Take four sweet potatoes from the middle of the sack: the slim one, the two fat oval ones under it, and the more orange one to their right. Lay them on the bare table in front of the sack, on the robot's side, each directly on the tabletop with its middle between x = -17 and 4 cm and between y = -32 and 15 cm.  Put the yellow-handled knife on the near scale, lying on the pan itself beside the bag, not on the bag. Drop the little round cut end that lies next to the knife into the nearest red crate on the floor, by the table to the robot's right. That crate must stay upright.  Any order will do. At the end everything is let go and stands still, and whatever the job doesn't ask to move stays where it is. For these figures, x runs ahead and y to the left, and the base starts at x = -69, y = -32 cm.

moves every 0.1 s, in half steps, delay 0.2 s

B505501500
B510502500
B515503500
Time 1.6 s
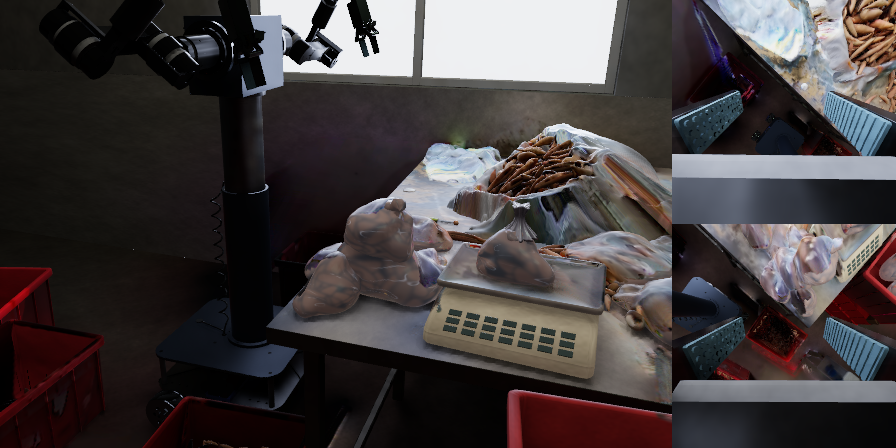C521 R453550592526596490534481408085 L535549825530595490533480408086 E500560

B517504499
B518505499
B518505499
B518505499
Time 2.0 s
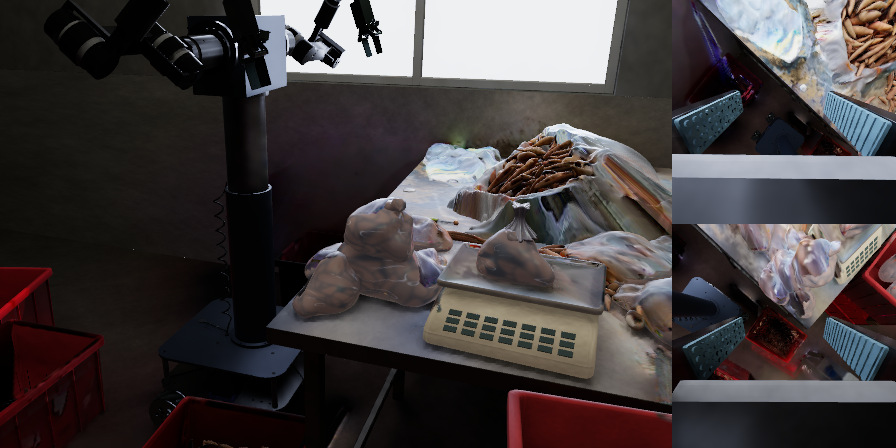C521 R457550591526596490534481408085 L539549824530595490533480408086 E500560

B518505499
B518504499
B518504500
B519504500
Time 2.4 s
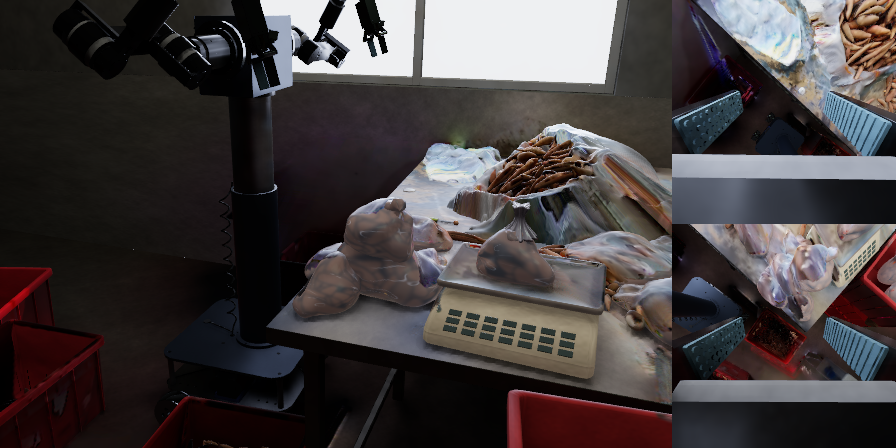C521 R462550591526596490534481408085 L544549824530595490533480408086 E500560

B519505499
B519505499
B518505499
B518505499
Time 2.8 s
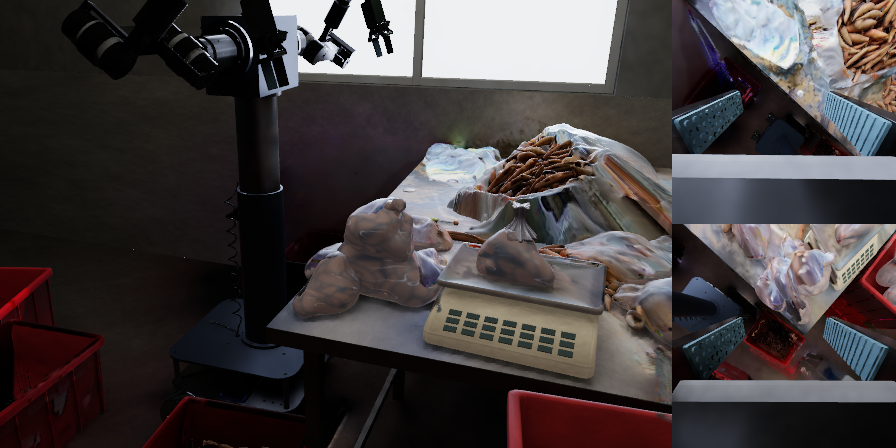C521 R467550590526596490534481408085 L549549823530595490533480408086 E500560

B518505499
B518505499
B518505499
B518505499
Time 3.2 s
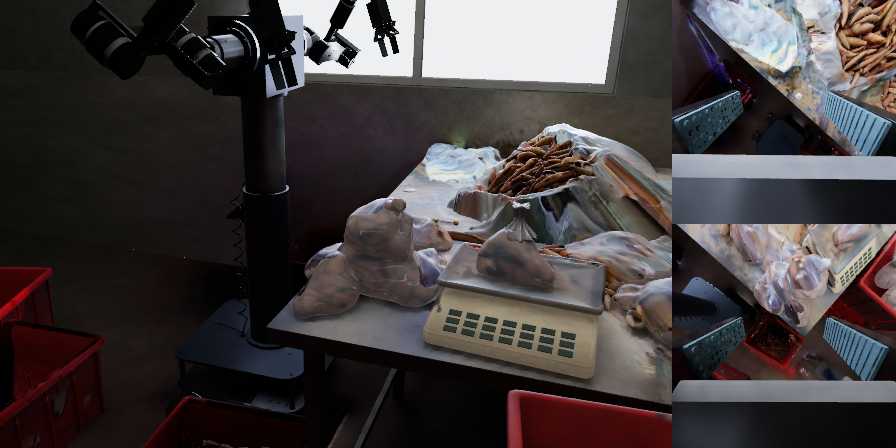C521 R472550589526596490534481408085 L554549822530595490533480408086 E500560

B518505499
B518504499
B518504499
B519504499
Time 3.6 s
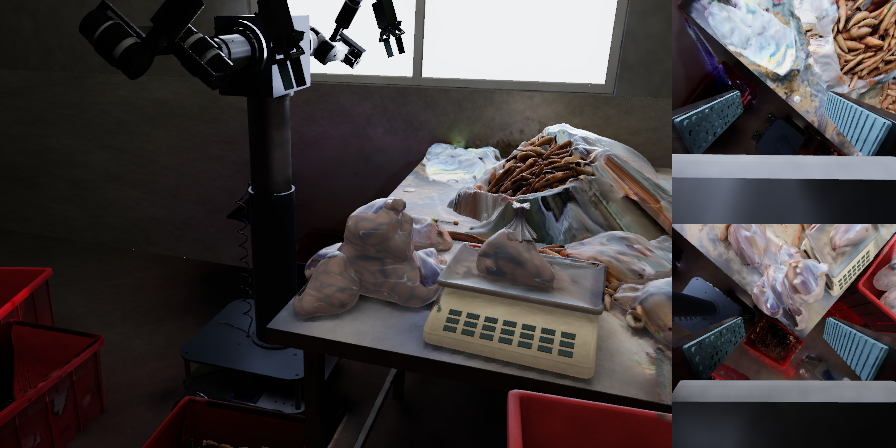C521 R476550589526596490534481408085 L559549821530595490533480408086 E500560

B519505499
B519505499
B518505499
B518505499
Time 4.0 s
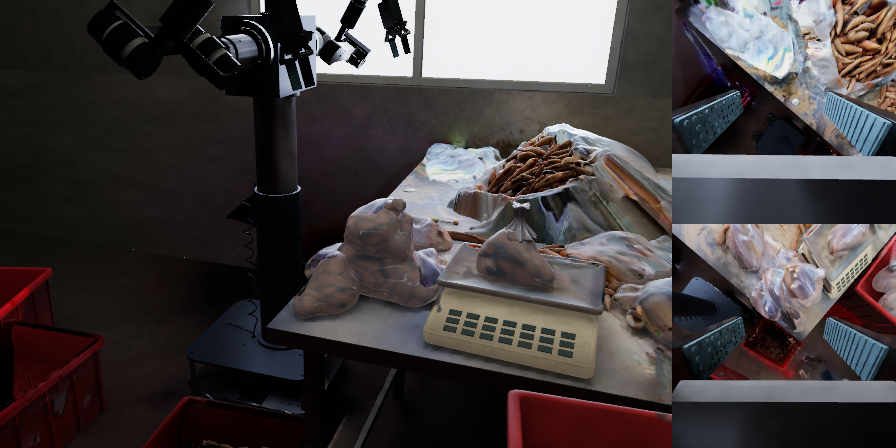C521 R481550588526596490533481408085 L564549820530595490532480408086 E500560

B518505499
B518505499
B518505499
B518505499
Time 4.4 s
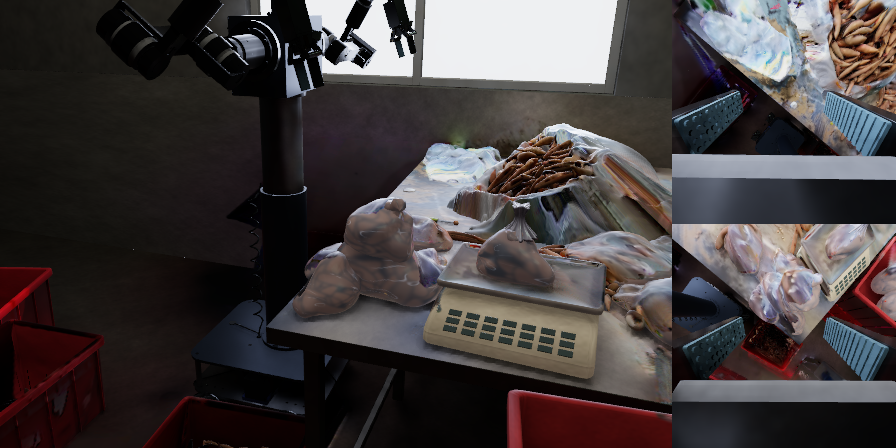C521 R486550587526596490533481408085 L570549820530595490532480407086 E500560

B518504499
B518504499
B518504499
B518505499
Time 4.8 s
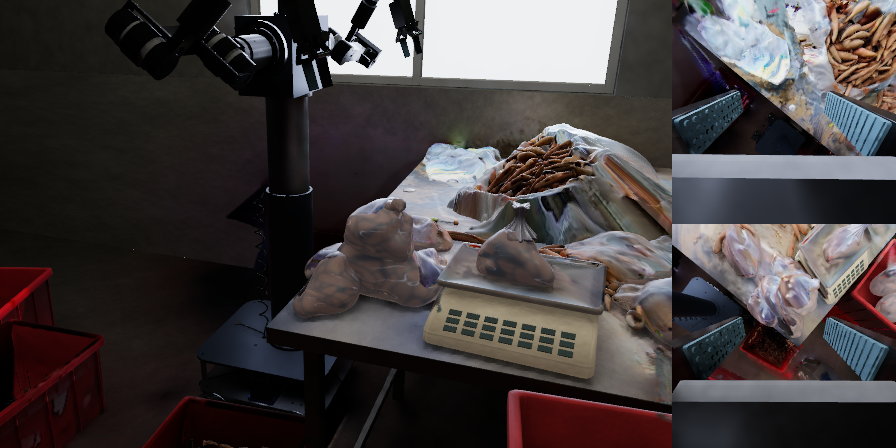C521 R491550586526596490533481407085 L575549819530595490532480407086 E500560

B519505499
B519505499
B519505499
B518505499
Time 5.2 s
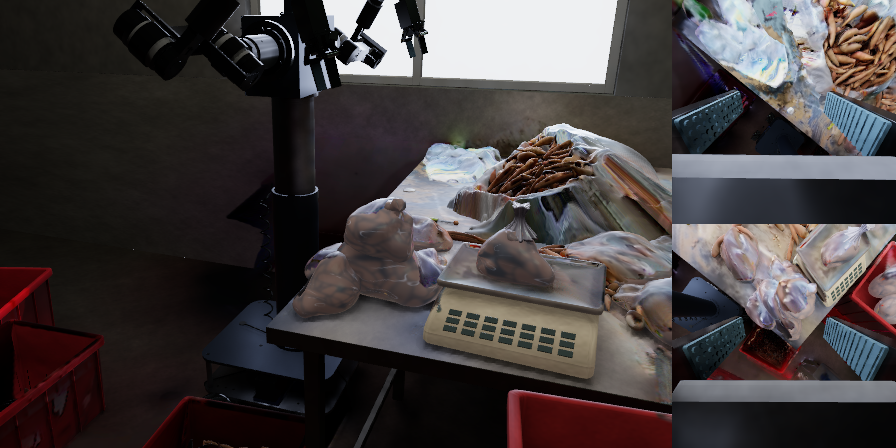C521 R495550586526596490533481407085 L580549818530595490532480407086 E500560

B518505499
B518505499
B518505499
B518505499
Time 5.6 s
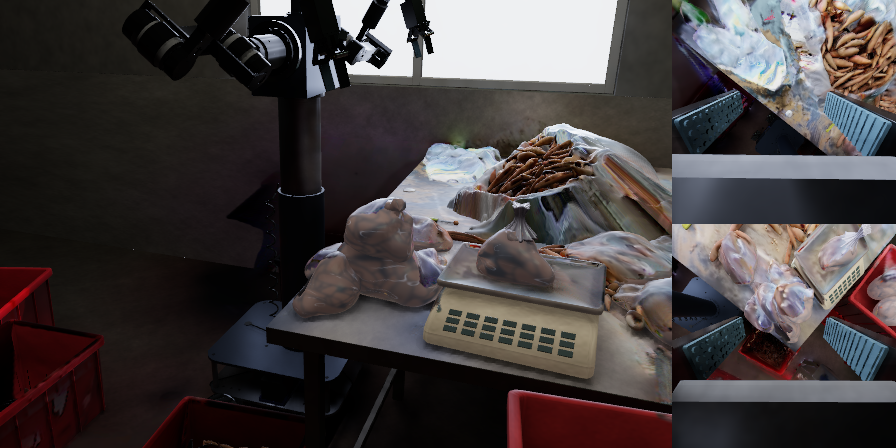C521 R500550585526596490533481407085 L585549817530595490532480407086 E500560

B518505499
B518504499
B518504499
B519504499
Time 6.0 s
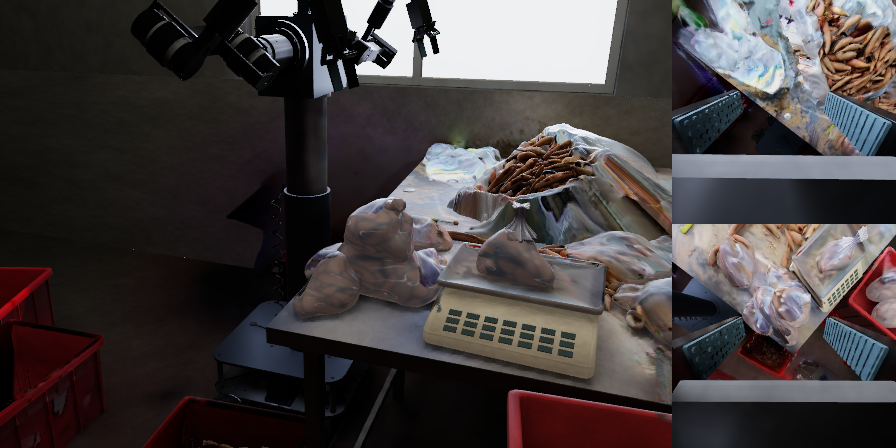C521 R505550584526596490533481407085 L590549816530595490532480407086 E500560

B519505499
B519505499
B518505499
B518505499
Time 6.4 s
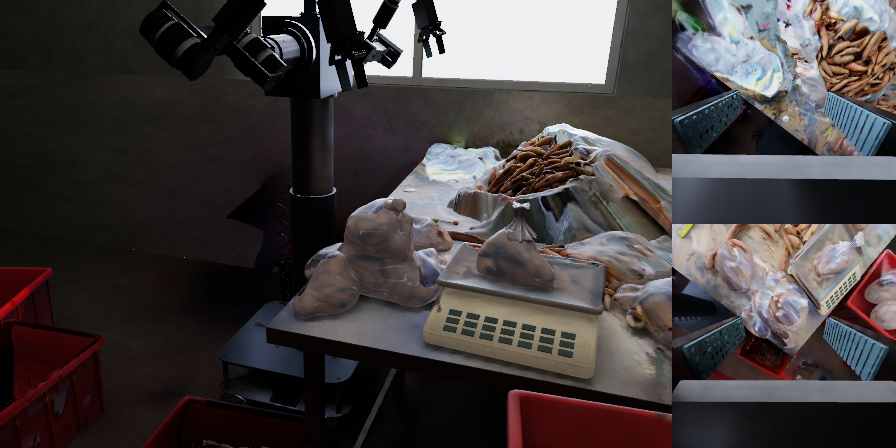C521 R510550583526596490532481407085 L595549815530595490532480407086 E500560

B518505499
B518505499
B518505499
B518505499
